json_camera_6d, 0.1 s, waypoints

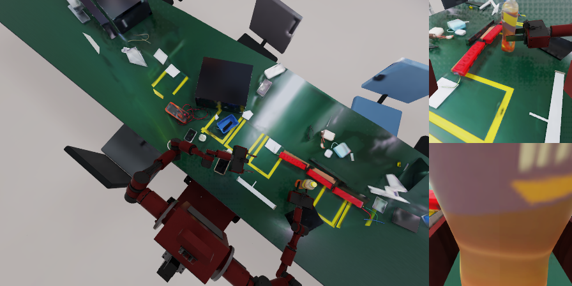R 618 292 1349, 32 -89 32, 95 32 -6, 53. L 240 132 1209, 91 28 31, -23 95 -20, 92. Camera 1472, 0 -19 -98
{"right": {"position": [0.618, 0.292, 1.349], "rotation": [0.051, -0.322, -0.945, 0.945, 0.321, -0.058], "gripper": 0.053}, "left": {"position": [0.240, 0.132, 1.209], "rotation": [0.348, -0.107, -0.931, -0.232, 0.953, -0.196], "gripper": 0.092}}

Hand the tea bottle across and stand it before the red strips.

{"right": {"position": [0.616, 0.291, 1.349], "rotation": [0.049, -0.324, -0.945, 0.944, 0.324, -0.062], "gripper": 0.013}, "left": {"position": [0.240, 0.132, 1.209], "rotation": [0.346, -0.106, -0.932, -0.229, 0.954, -0.194], "gripper": 0.091}}
